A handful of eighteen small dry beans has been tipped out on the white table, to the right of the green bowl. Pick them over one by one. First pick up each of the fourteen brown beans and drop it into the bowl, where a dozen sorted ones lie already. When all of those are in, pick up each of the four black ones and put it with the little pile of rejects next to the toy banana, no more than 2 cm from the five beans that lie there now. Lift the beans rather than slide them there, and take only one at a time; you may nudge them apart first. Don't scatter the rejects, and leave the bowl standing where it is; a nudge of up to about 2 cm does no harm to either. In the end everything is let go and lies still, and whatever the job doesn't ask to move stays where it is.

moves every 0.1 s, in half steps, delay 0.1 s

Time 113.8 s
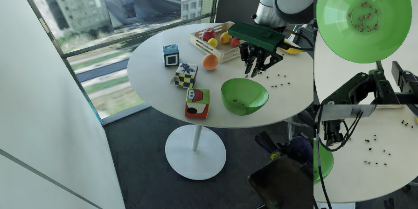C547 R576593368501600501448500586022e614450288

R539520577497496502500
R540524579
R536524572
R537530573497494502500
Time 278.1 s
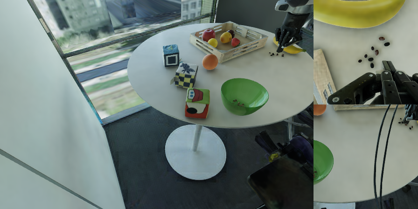C547 R638611428501600500522500402004e634478330

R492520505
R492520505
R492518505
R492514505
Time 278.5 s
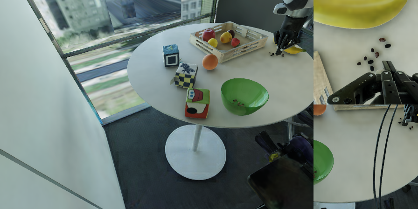C547 R638614428501600499522499402004e634480331

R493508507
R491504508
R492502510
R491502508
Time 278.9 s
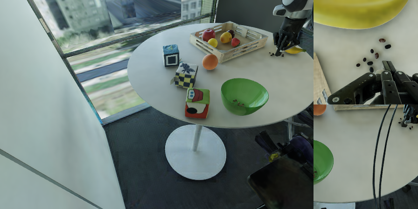C547 R638615428501600499522498402004e634481332

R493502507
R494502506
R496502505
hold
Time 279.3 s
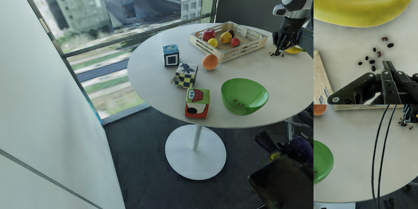C547 R637615428500600499523499403004e634481332

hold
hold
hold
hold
